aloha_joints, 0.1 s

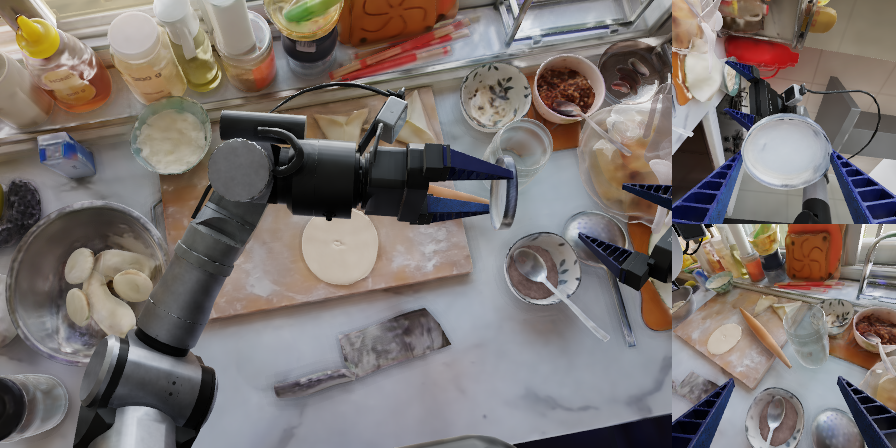R joints 58 -89 -34 -108 12 -38 5, 336 -374 212, 65 58 -49, 55 -81 -23, 103. L joints -59 12 -25 -67 117 67 66, 363 -202 323, -20 -98 0, 17 -4 98, 85. Camera 201 8 1013, 22 -4 -97, -18 -98 0
[-1.027, 0.216, -0.438, -1.165, 2.038, 1.165, 1.150, 0.82, 1.011, -1.548, -0.599, -1.890, 0.209, -0.667, 0.090, 1.00]

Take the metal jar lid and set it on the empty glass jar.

[-1.027, 0.216, -0.438, -1.165, 2.038, 1.165, 1.150, 0.43, 0.857, -1.617, -0.449, -1.784, 0.088, -0.857, 0.039, 1.00]
